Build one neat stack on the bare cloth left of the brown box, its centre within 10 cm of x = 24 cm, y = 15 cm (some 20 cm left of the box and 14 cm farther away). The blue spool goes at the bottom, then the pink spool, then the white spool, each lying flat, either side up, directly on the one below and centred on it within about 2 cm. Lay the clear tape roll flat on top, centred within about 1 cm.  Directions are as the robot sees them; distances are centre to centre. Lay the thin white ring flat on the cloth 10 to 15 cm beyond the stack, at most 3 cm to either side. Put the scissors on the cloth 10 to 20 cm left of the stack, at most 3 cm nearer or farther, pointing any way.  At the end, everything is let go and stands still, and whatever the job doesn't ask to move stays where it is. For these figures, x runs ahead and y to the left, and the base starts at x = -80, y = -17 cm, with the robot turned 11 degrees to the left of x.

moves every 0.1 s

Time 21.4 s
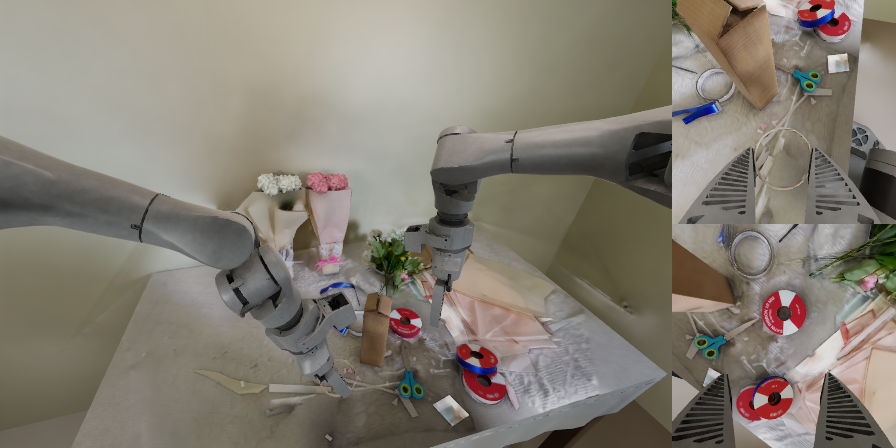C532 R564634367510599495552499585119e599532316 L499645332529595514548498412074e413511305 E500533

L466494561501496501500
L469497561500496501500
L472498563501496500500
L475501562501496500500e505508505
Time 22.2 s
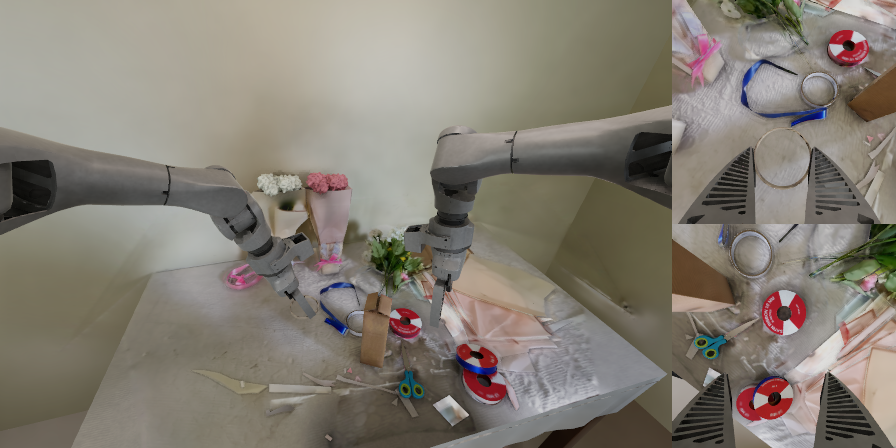C532 R564634367510599495552499585119e599532316 L477646380526595517559499419074e419515310 E500533

L487514558501496500500
L489519551501497500500e531528516
L491523544500497500500e534533515
L494535523
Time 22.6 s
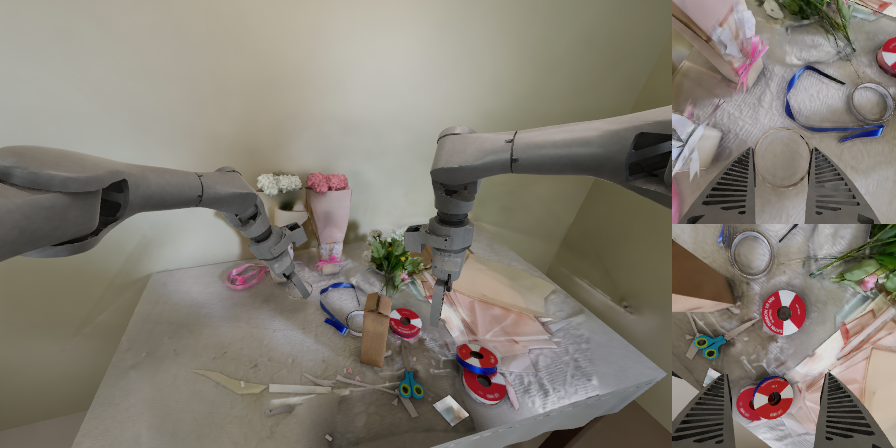C532 R564634367510599495552499585119e599532316 L470653400525595519563499423074e431525316 E500533

L499539510
L502531503
L502524499
L501515499
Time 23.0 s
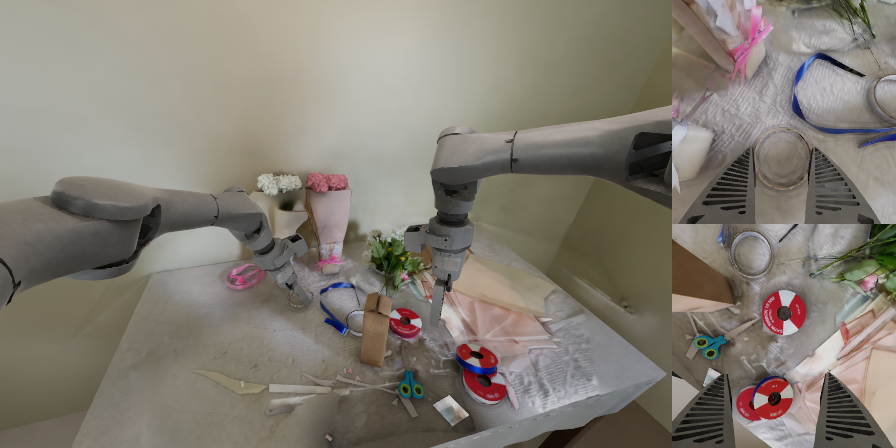C532 R564634367510599495552499585119e600532316 L471664402525595519564499423074e438533318 E500533

L500509499
L500504500501501500521
L500503499501501500521
L500502499500501500513
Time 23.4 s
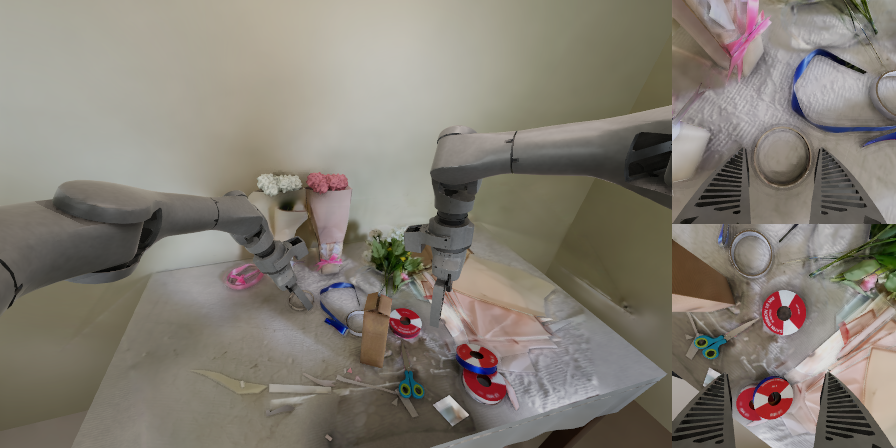C532 R564634367510599495552499585119e600532316 L471665401525595519563499423092e438534318 E500533

hold
hold
hold
hold
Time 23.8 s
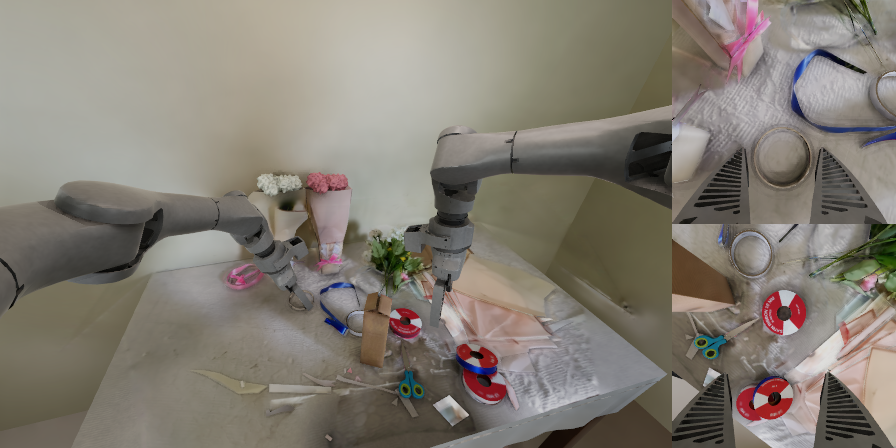C532 R564634367510599495552499585119e600532316 L471665401525595519563499422094e437533318 E500533

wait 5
R499501498501501500495 L499488500
R497502495501502501495 L499476500
R496502492501504501490 L491457499500499501500
R495504488501505502490 L485444496
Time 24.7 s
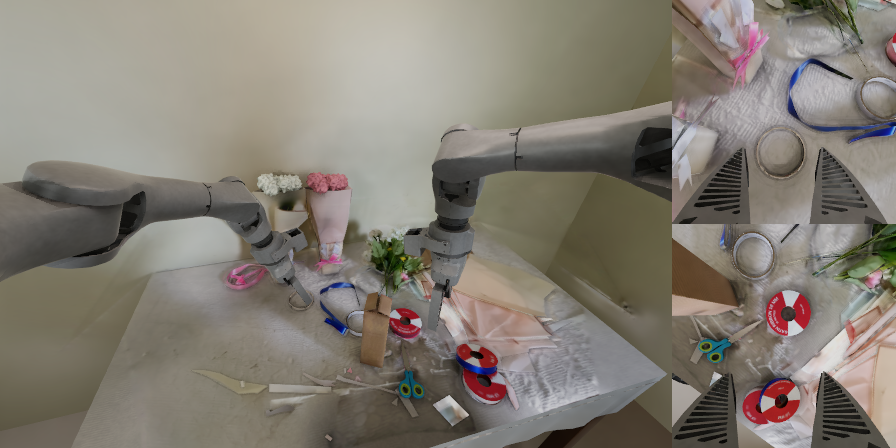C532 R562635364508600496556499583107e601531315 L470654400525595518562499422094e432526317 E500533

R493504488502506502490 L470442491499497502500
R492506486502507502490 L459446486498496503500
R493506486503507502490 L452453482498496503500e460471477
R492506484503507503490 L450458479498496503500e459477474
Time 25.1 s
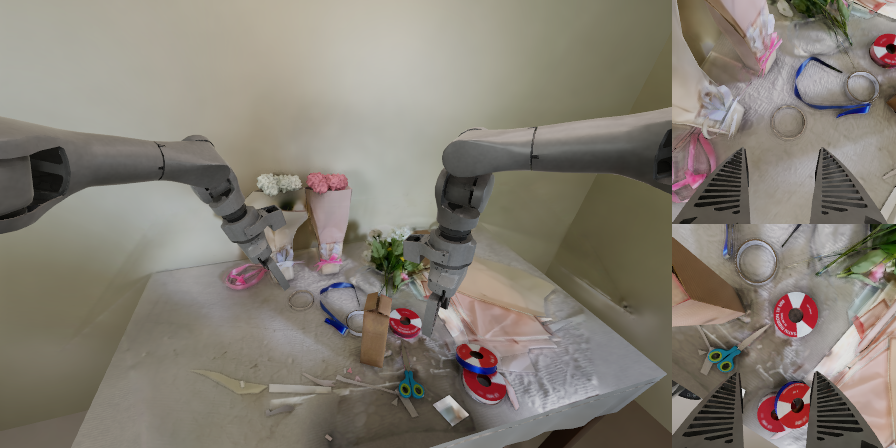C532 R559637359504600499564498577090e605531313 L454635393520597516565499424094e418512309 E500533

R492510479502508503490e516495489 L446468473497495503500
R489510479502509503490e516488489 L446472471498495503500
R483506483506511504490 L445477468498495503500
R481509476507513505494 L446480466498495503500
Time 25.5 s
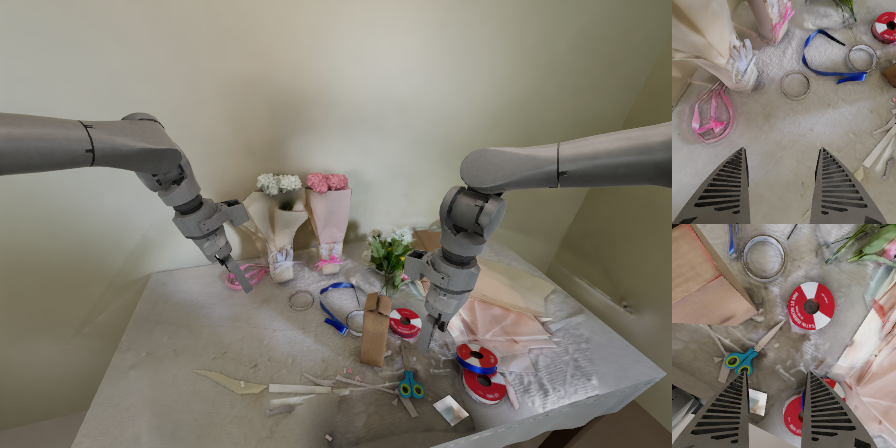C532 R554642348500600503574498567074e613530307 L433626379515598513569499428094e404506296 E500533

R479515471508514507500 L447486464498494503500
R476518470510513508500 L448490463498494502500
R475524474512508509500 L451498464498495502500
R476528480513504510500 L455504467499495501500
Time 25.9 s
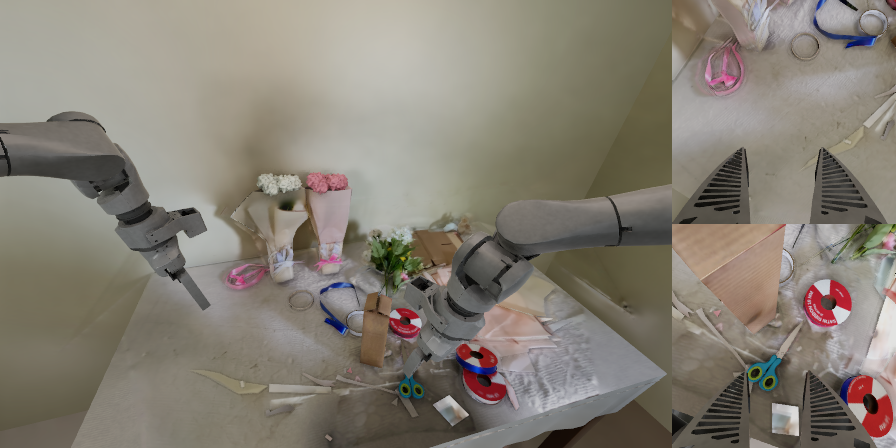C532 R545650340490597521583497556073e624536295 L413625363510599510573500432094e394505283 E500533

R484528485507502508500 L472510478499496500500
R492526488502502504500 L486514489
R498515495 L495510497
R499506495 L499504498
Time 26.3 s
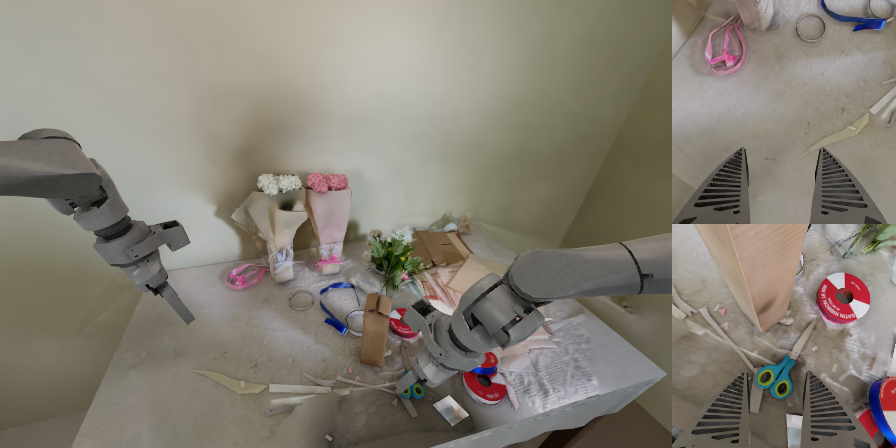C532 R542657337485596526584498554073e627542289 L407629358510599510575499434094e390507278 E500533

R499502499
hold
hold
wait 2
R501508498
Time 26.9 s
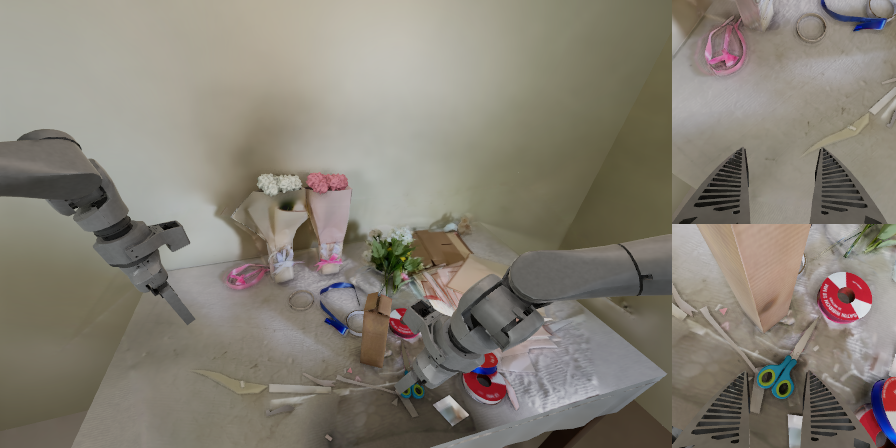C532 R542658336485595526584498554073e627543289 L407629358510599510575499434094e390507278 E500533

R502516497
R501518497
R500516498
R500510499
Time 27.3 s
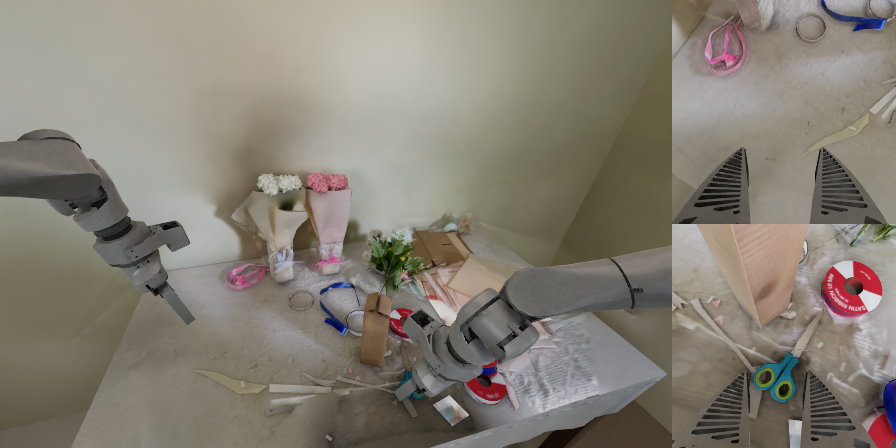C532 R543664336485595526584498554073e626545290 L407629358510599510575499434094e390507278 E500533

R500505499
R500502500500500500495
R500501500500500500495
R500500500500500500490
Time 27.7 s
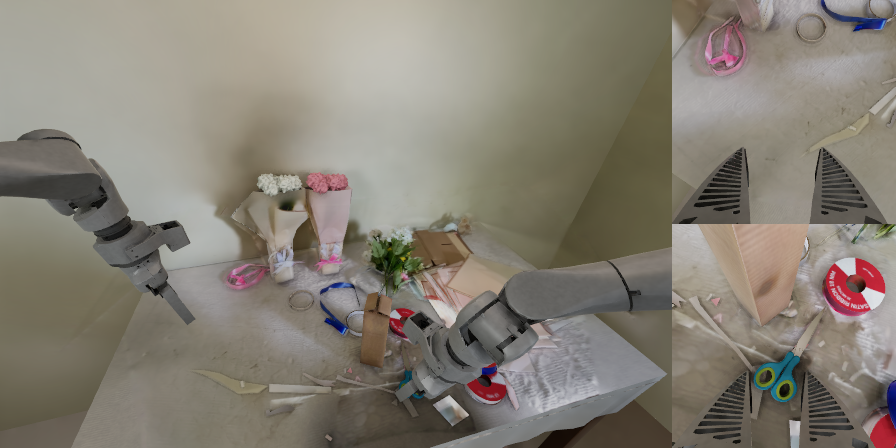C532 R543665336485595526584498554065e626545290 L407629358510599510575499434094e390507278 E500533

R500500500500501500490
R500500500500501501490
R500501499499500501490
R500500500499500500490
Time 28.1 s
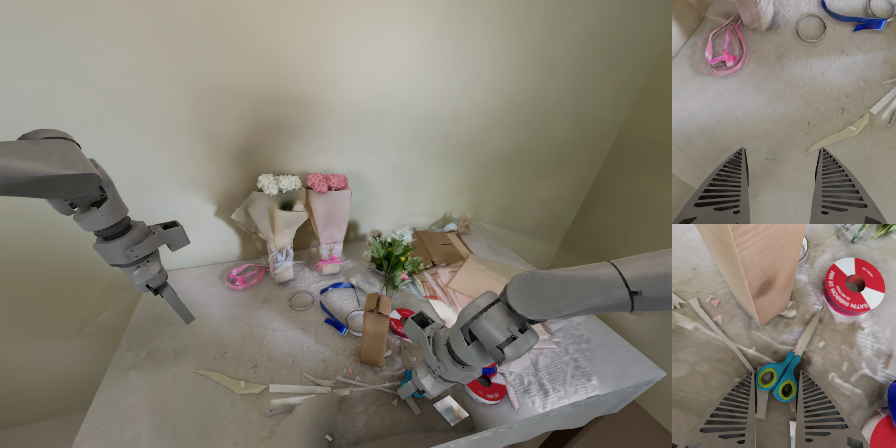C532 R542665336485595526584499554054e626546289 L407629358510599510575499434094e390507278 E500533

R501500499500500500490
R501500499500500500495
R500500499500500500495
R500497499500500500495
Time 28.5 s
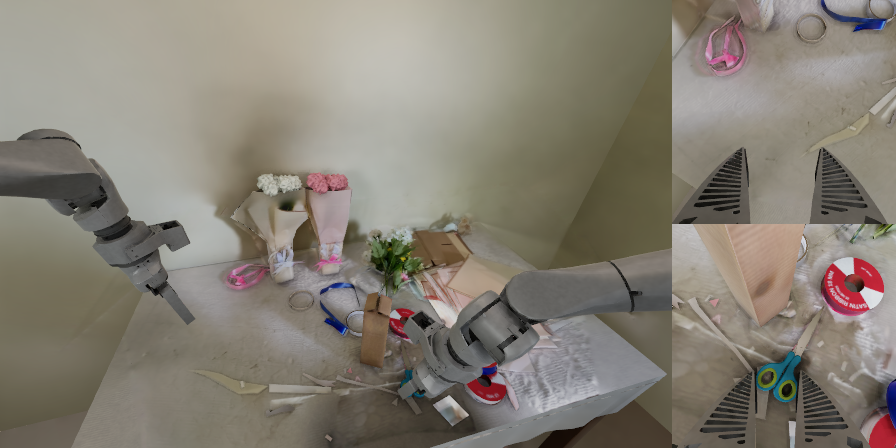C532 R543665336485595526584499554053e626545289 L407629358510599510575499434094e390507278 E500533

R500493499500500500505
R500487500
R500484502
R500488503
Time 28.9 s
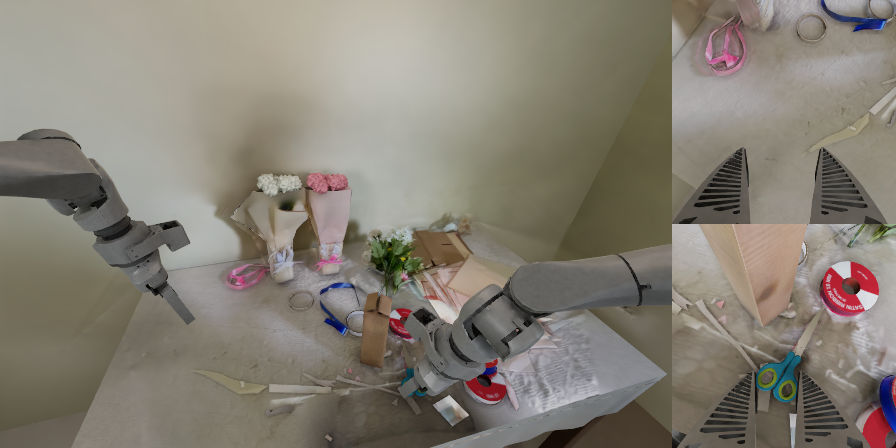C532 R543661335485596525584499554053e627544289 L407629358510599510575499434094e390507278 E500533

R500494503
R499498502
R499498502
R500498502
R500498502
hold
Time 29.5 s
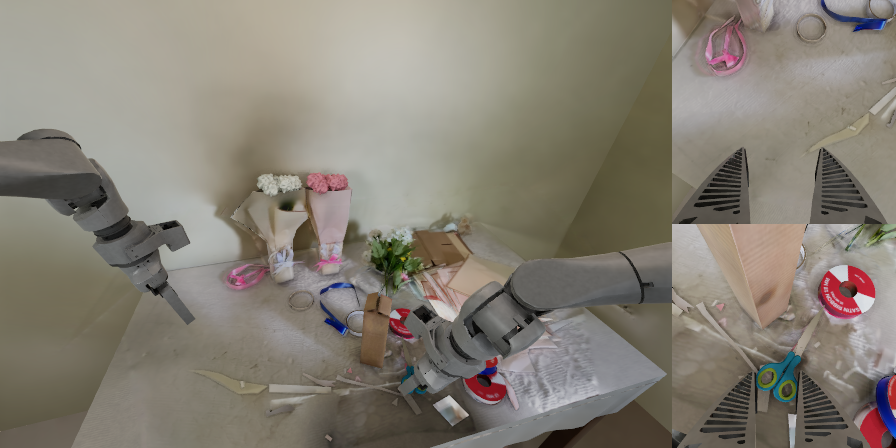C532 R543660336485595526584499554053e627543288 L407629358510599510575499434094e390507278 E500533

hold
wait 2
R500489495500499500500
R499478491500498500500
R497475475500493500500
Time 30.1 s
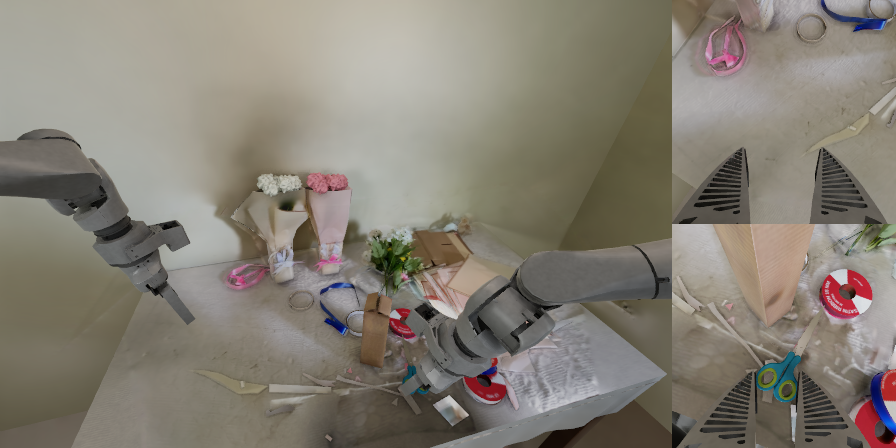C532 R542654332484596525583499556053e629542286 L407629358510599510575499434094e390507278 E500533

R496476459500489500500
R496484448500487500500
R494491446501486500500
R483496458500485500500
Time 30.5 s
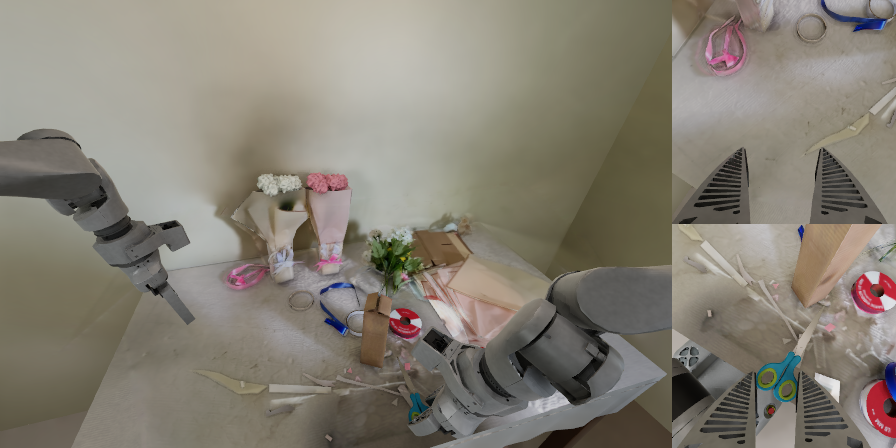C532 R540648312480595522570499571053e632541279 L407629359510599510575499434094e390507278 E500533

R472498472499484500500
R459501494500483500500
R449502507500483500500
R445503520500485500500
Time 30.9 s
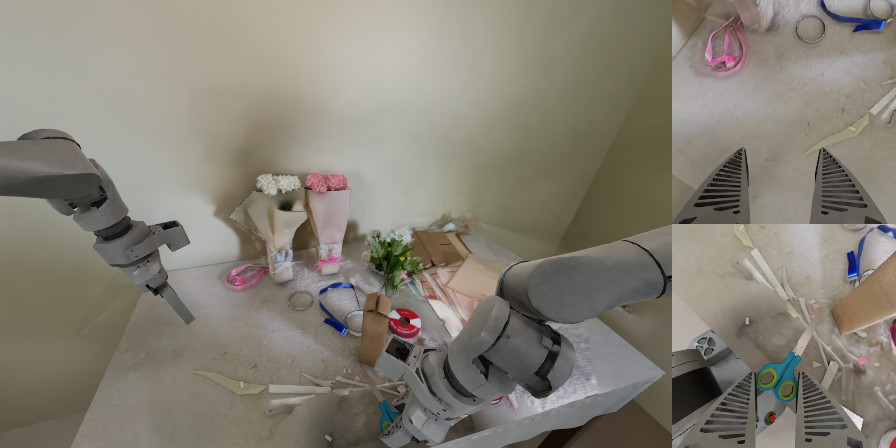C532 R524648310475595517552498585053e622539296 L407629358510599510575499434094e390507278 E500533

R445504526499486500500
R447505531499487500500
R450505533500488499500
R450505536500489499500
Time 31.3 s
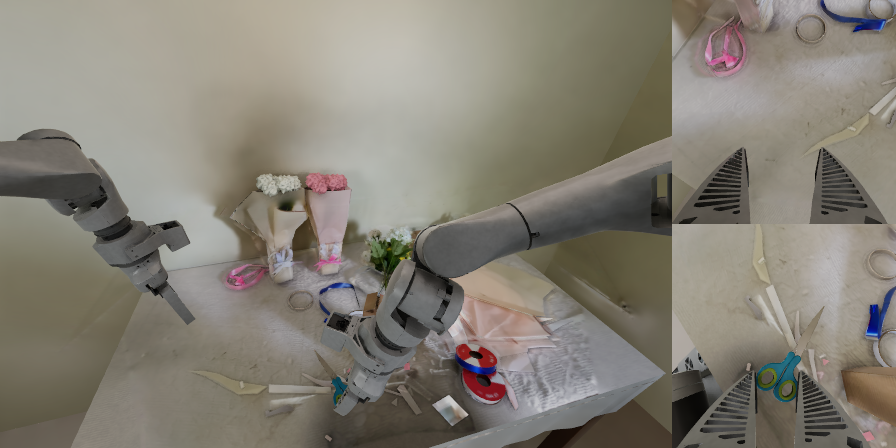C532 R502648323473595512537499593053e600538314 L407629358510599510575499434094e390507278 E500533

R450505537500490499500e447512524
R451506537500490499500e447515518
R454510533499490499500
R453508534500490499500
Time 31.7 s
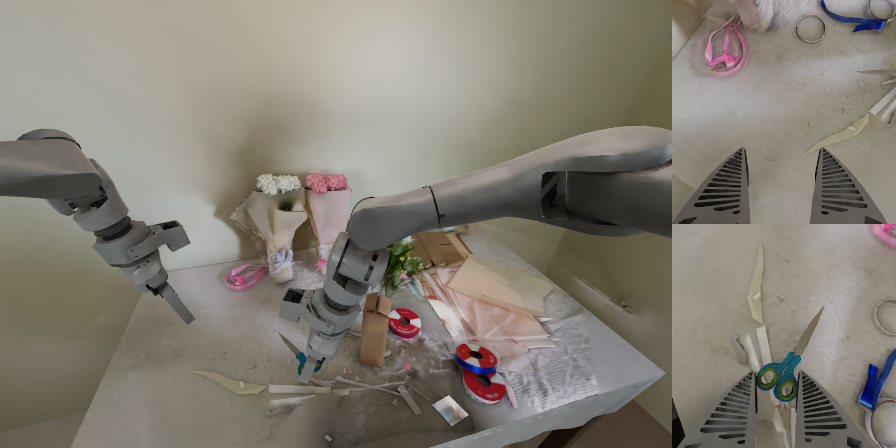C532 R482649339472596508523499597053e578541321 L407629358510599510575499434094e390507278 E500533

R452507535500491500500
R453507533500491500500
R455509532500492500500
R458510528500493500500e446515491
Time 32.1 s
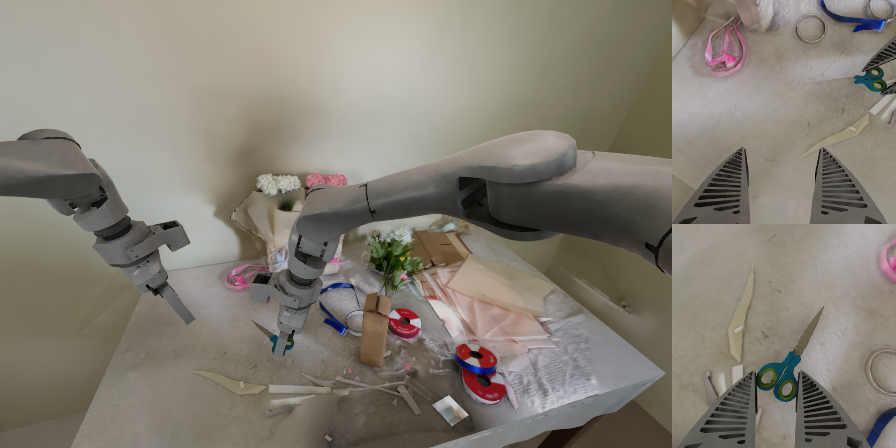C532 R464652353472596504511499599053e556543321 L407629358510599510575499434094e390507278 E500533

R462512525500493500500e447521485
R473520513499495501500
R483527506500497501500
R492526501
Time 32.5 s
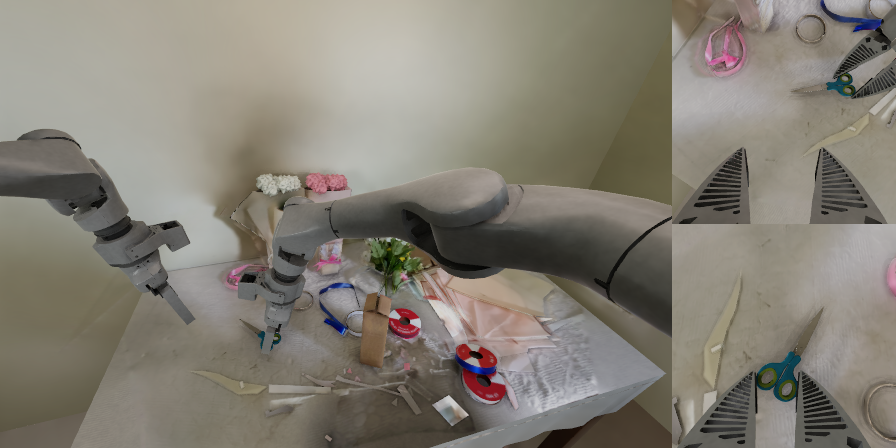C532 R455659359471596503506499600053e542551315 L407629358510599510575499434094e390507278 E500533

R496522498
R498514498
R499508498
R500504499500500500520
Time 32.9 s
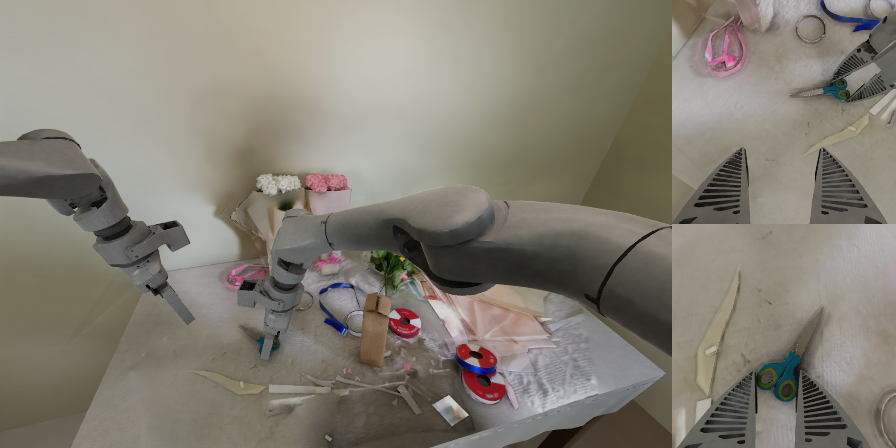C532 R454663358471596502505499600057e540554313 L407629358510599510575499434094e390507278 E500533

R501503500500500500520e500507498
R501503500500499500512e500506498
R503505497
R501503499
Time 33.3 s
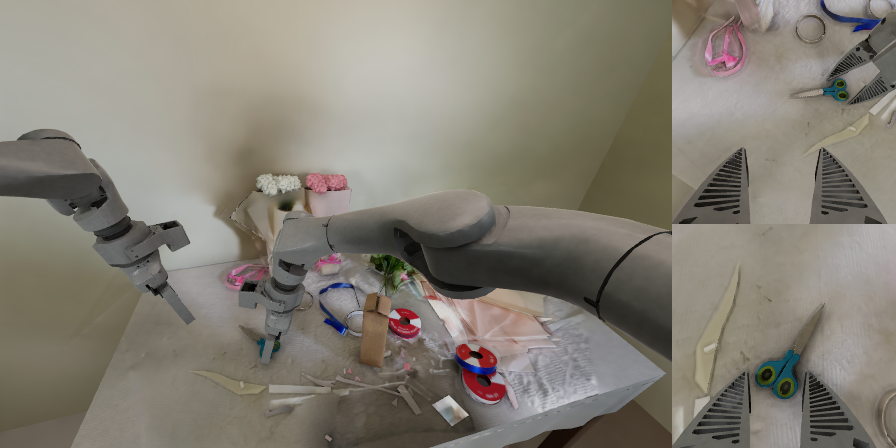C532 R455664358471596502505499600071e540556313 L407629358510599510575499434094e390507278 E500533

hold
hold
hold
hold
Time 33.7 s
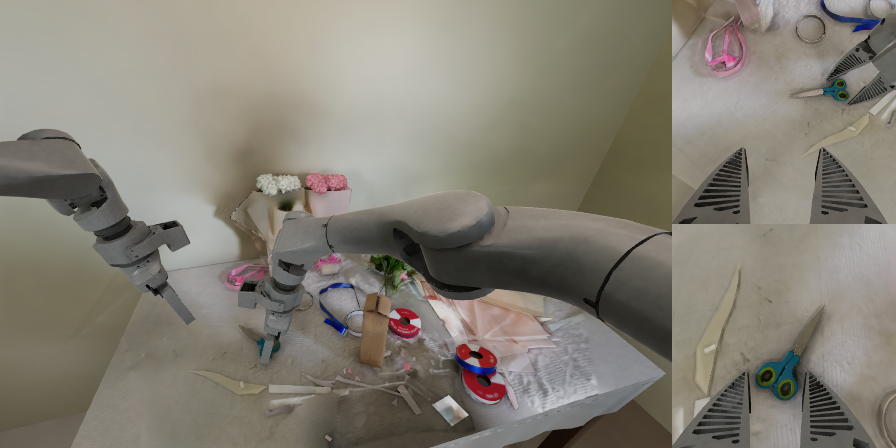C532 R455664358471596502505499600071e540556313 L407629358510599510575499434094e390507278 E500533

hold
hold
R500488500
R500476500
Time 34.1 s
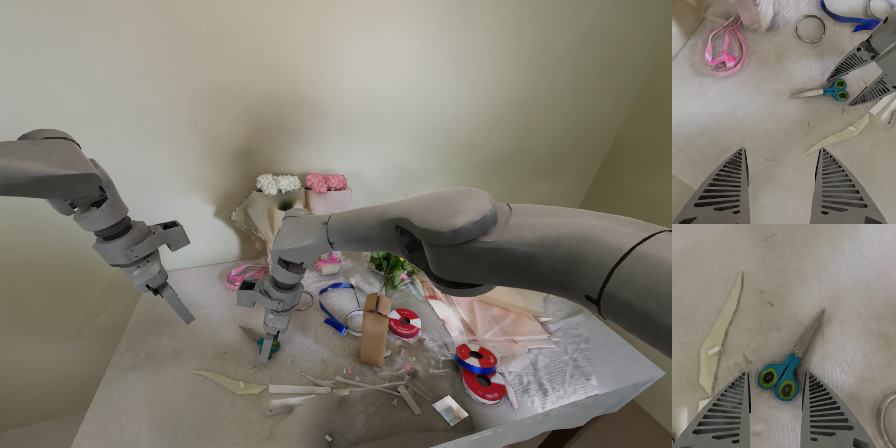C532 R454662358470595502504500600071e541554314 L407629358510599510575499434094e390507278 E500533

R514466508500503499500
R527461516499505499500
R543465526498507499539
R551472531497508500539
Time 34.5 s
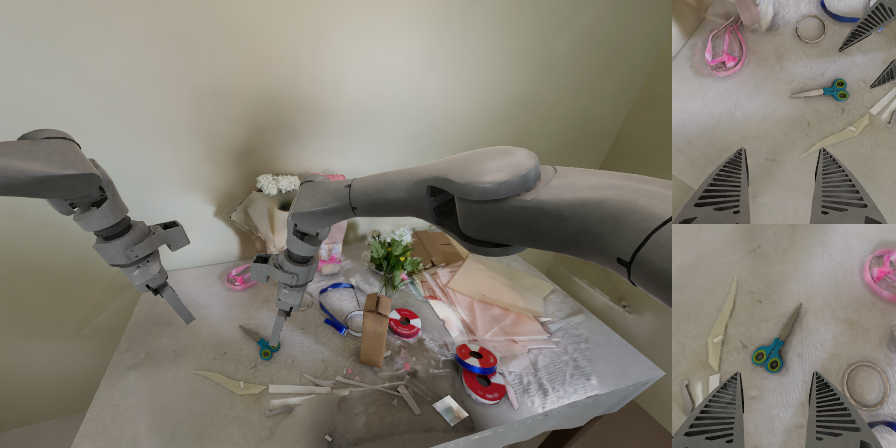C532 R465648364471596501511502599098e550545319 L407629358510599510575499434094e390507278 E500533

R556479533496509499521e532492508
R557484533496509499505e527497504
R559491532496510499500
R558493532496510499500
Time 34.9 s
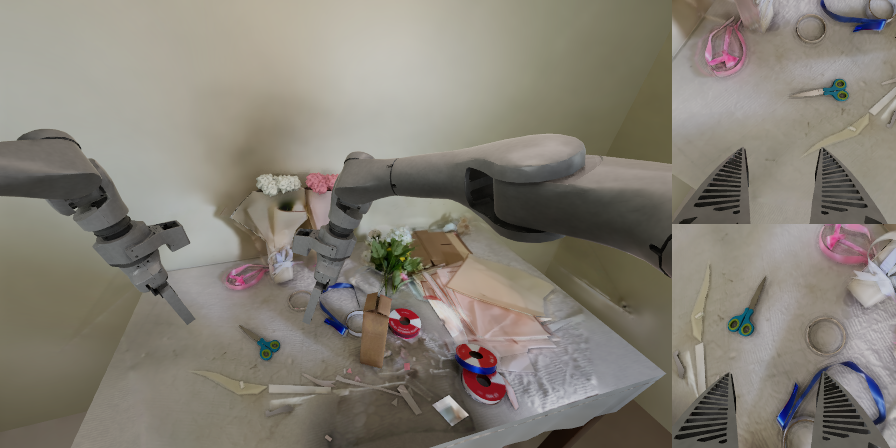C532 R486642377472596498523509597109e561543322 L407629358510599510575499434094e390507278 E500533

R559492531496510499500
R559492528496510499500
R562493522496509499500
R563494516496508499500
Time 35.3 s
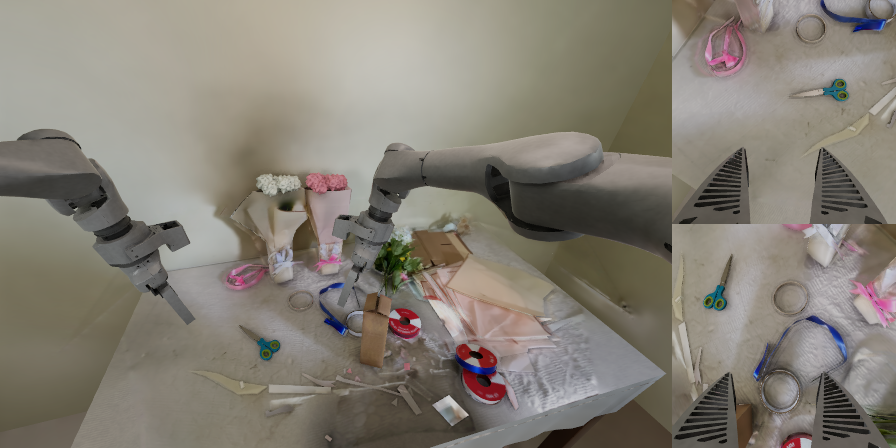C532 R510640387472596495535515592109e568542322 L407629358510599510575499434094e390507278 E500533

R564496508496508499500
R565498501496508498500
R565500490496508498500
R563500483495507499500
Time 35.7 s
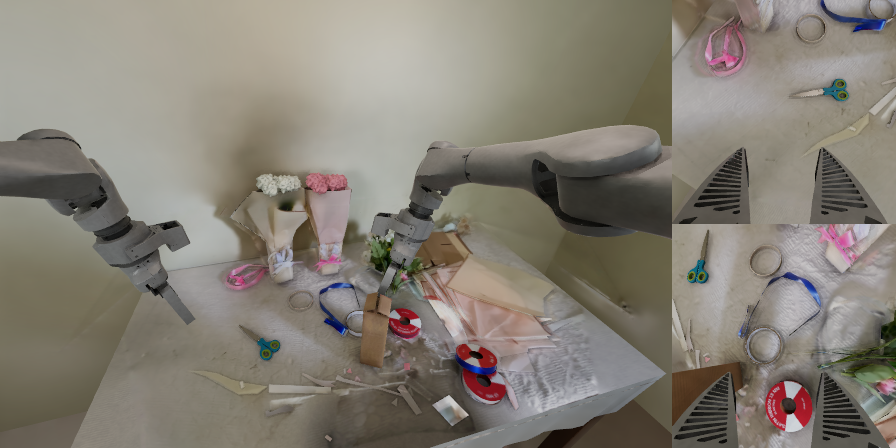C532 R535640386474596492545520587109e582540321 L407629358510599510575499434094e390507278 E500533

R562502474495506499500e551496485
R558503469495505499500e551497480
R557507462495506499500
R556507461495505499500
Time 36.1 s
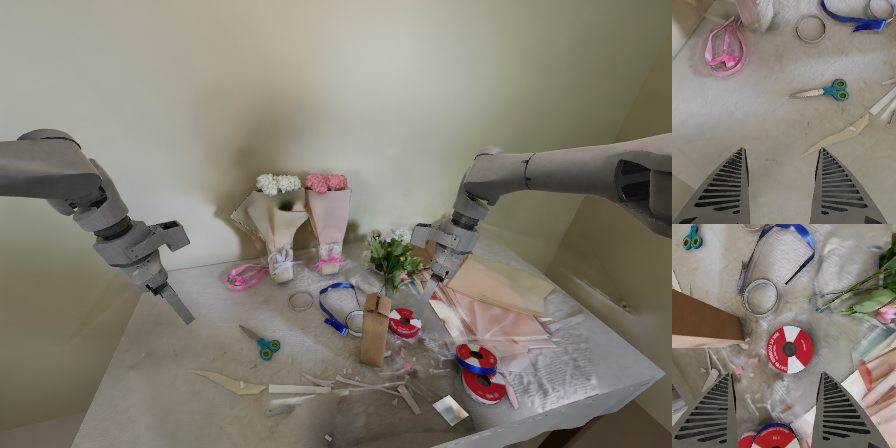C532 R558642374474596487551525583109e602539313 L407629358510599510575499434094e390507278 E500533

R554507460495505499500
R553508461496505499500
R550513464496504499500
R547516467496503499500
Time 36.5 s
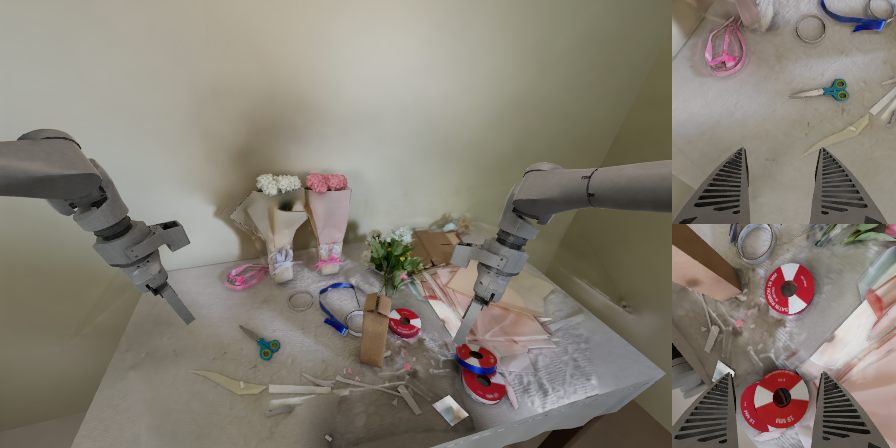C532 R580647359475595482556529578109e616538303 L407629358510599510575499434094e390507278 E500533

R530517478498502500500
R516518487499502500500
R506513492
R502505496
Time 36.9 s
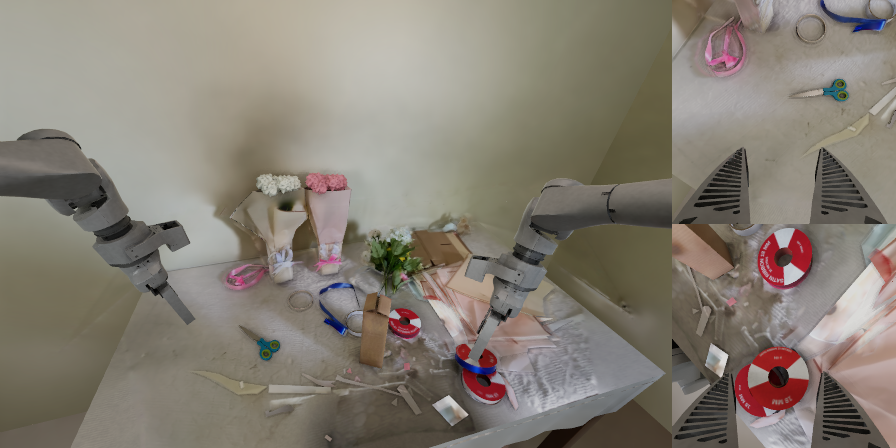C532 R586652355475595481557530576109e620540299 L407629358510599510575499434094e390507278 E500533

R501501499
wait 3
R501510496501500501500
R501519493501500503500
R499520490
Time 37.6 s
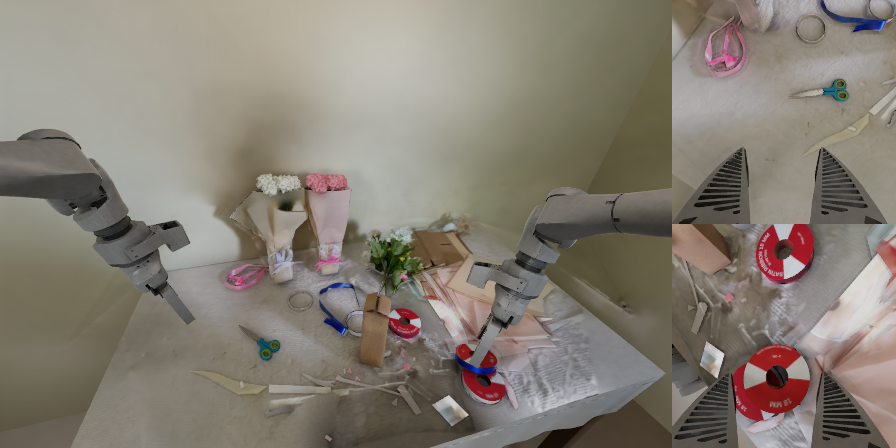C532 R587657353473595482557531577109e621542298 L407629358510599510575499434094e390507278 E500533

R499518492
R499510496
R499504498
R499502499500501500495
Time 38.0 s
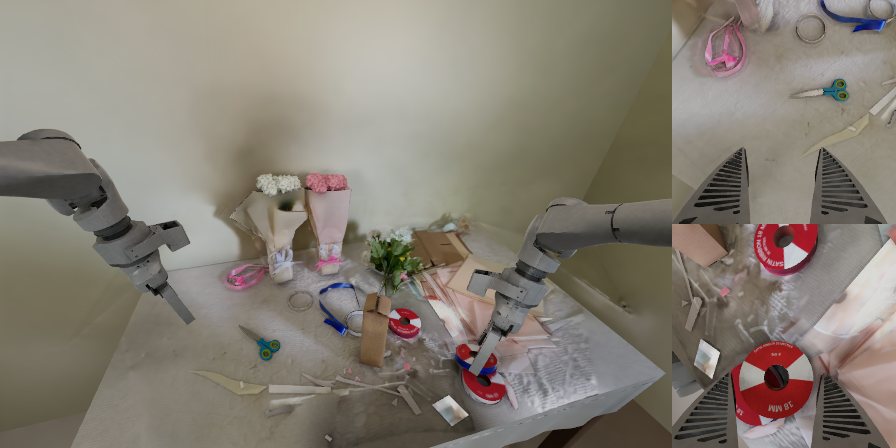C532 R587660352473595482557531576109e621544297 L407629358510599510575499434094e390507278 E500533

R499501499500501500495
R499500499500500500490
R498500498500500500490
R498500498500500500490
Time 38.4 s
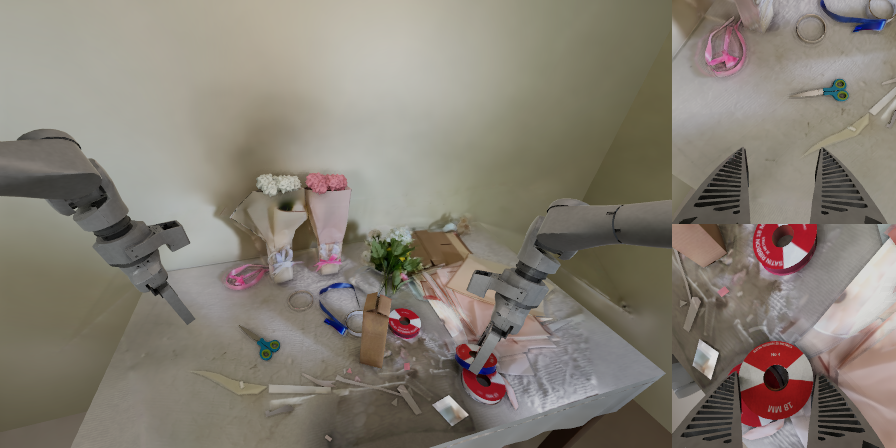C532 R587661351473595482557530576095e621544297 L407629358510599510575499434094e390507278 E500533

R499500499500500500490
R500500500500500500490
R500500500500500500495
R500500500500500500495
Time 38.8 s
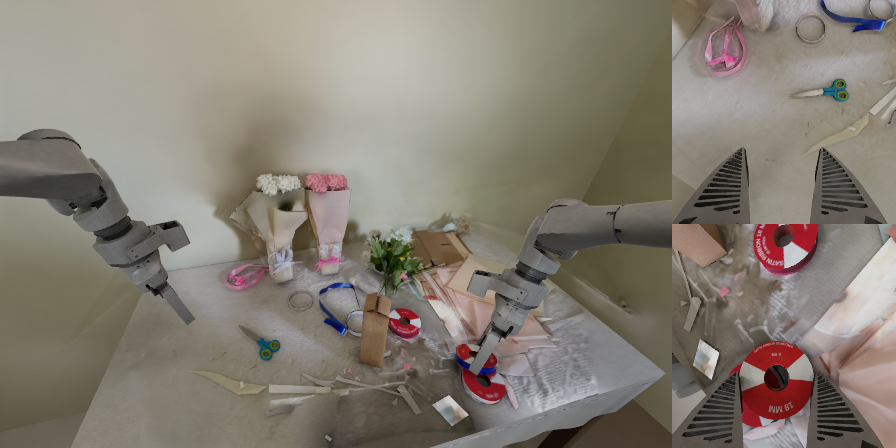C532 R587661351473595482557530576093e621544297 L407629358510599510575499434094e390507278 E500533

R500496500500500500495
R500493500500500500505
R500488501
R501484501
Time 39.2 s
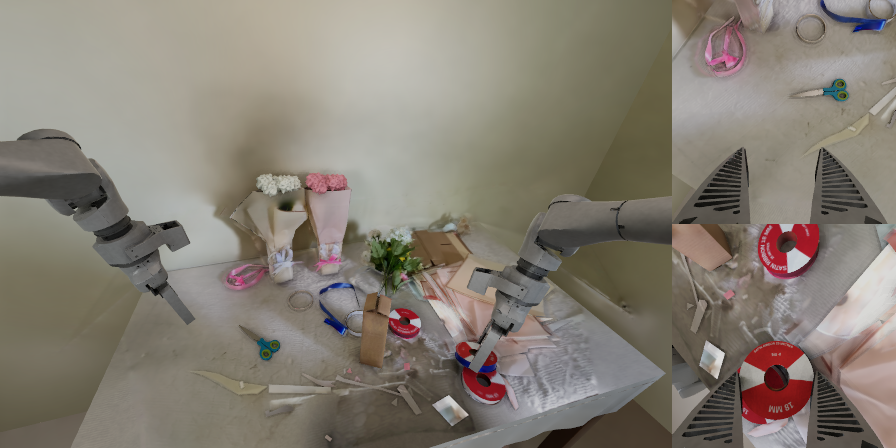C532 R586657351472594482557531576093e622543296 L407629358510599510575499434094e390507278 E500533

R502490501
R502496501
R502500500
R503500500
R503500500
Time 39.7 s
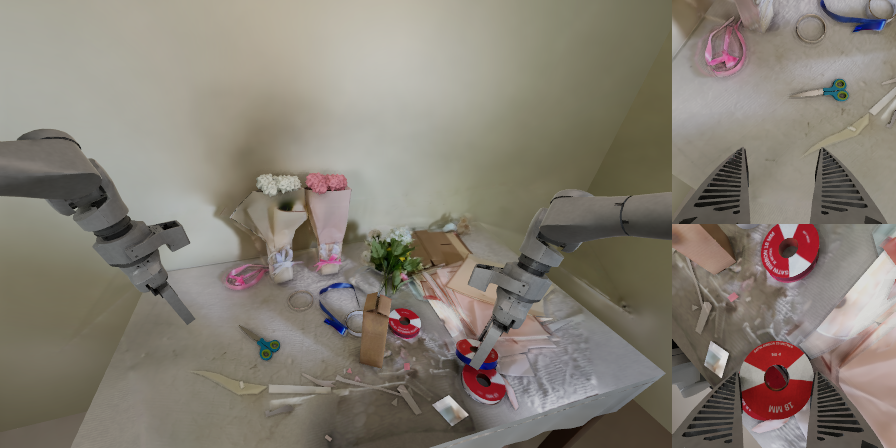C532 R586656351472594482557531576093e622542296 L407629358510599510575499434094e390507278 E500533

R503500500
hold
hold
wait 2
R497490503
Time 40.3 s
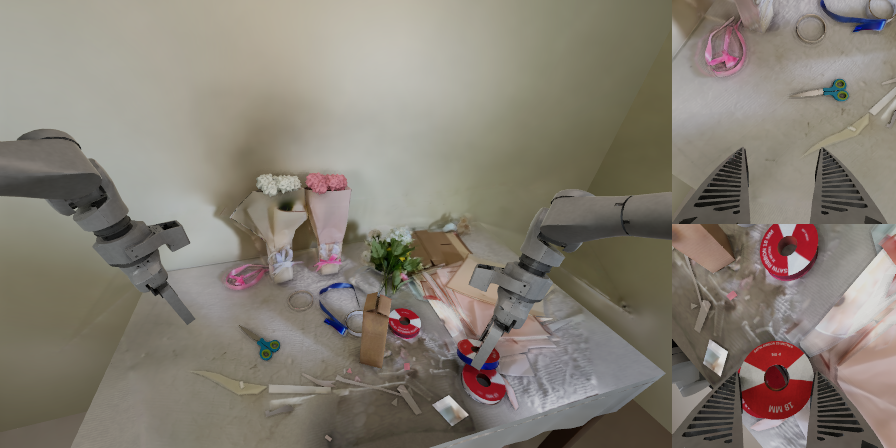C532 R586655351473595482557531576093e622541296 L407629358510599510575499434094e390507278 E500533

R493479506
R479472518502499500500
R466469530504498500500
R455474537504498501500
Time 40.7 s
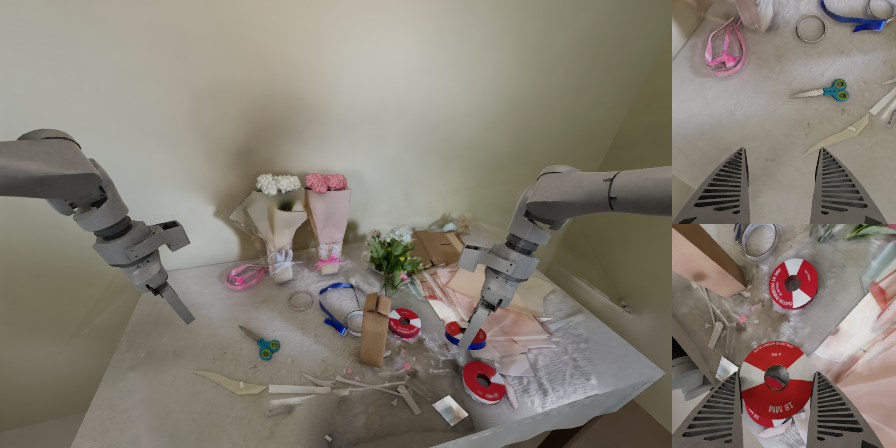C532 R576644359473595485555529578093e618537301 L407629358510599510575499434094e390507278 E500533

R452482540504498500500
R451489541504497500500
R450493539504497500500
R447496537504497500500
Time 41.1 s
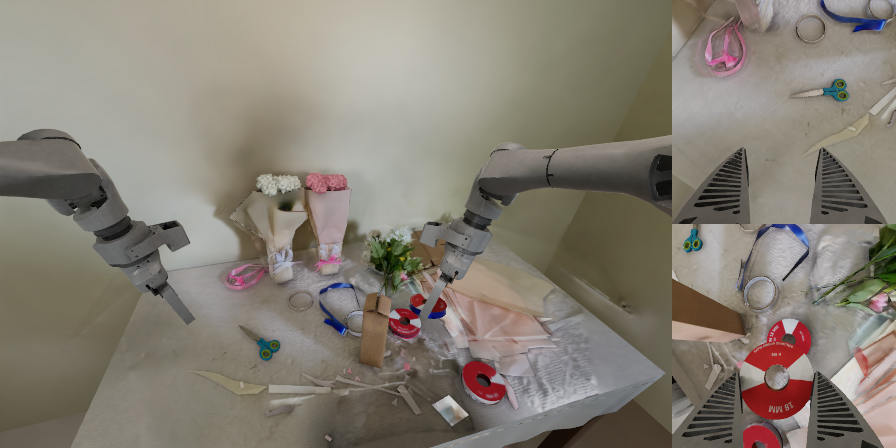C532 R557639376473596490553523582093e603537313 L407629358510599510575499434094e390507278 E500533

R446497536504497500500
R443499532504497501500e450515521
R440501529504497501500e447517517
R440507518504497500500
